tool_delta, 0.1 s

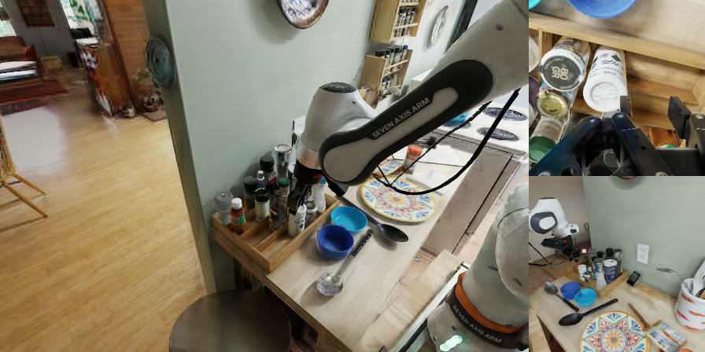R 90 481 550, -15 98 11, -53 2 -85, 42. Camera 644, 0 57 82, 100 0 0

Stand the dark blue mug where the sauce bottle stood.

R554500498509506508499
